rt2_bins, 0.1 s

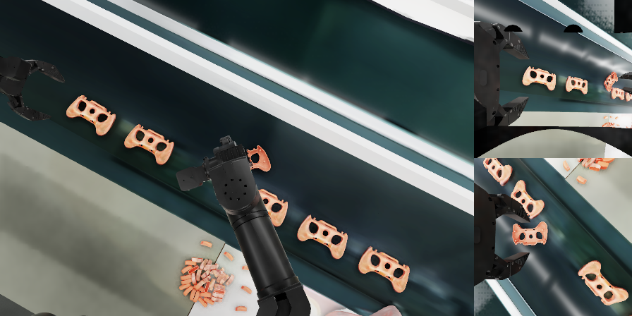R 549 -8 78, 14 -2 -99, 57 82 6, 84. L 397 507 99, 14 -38 -91, -95 -32 -1, 102. Camera 445 -85 1050, 12 8 -99, 58 -81 0

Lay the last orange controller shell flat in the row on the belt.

0 129 125 128 125 127 130 58 128 128 128 128 128 128 15
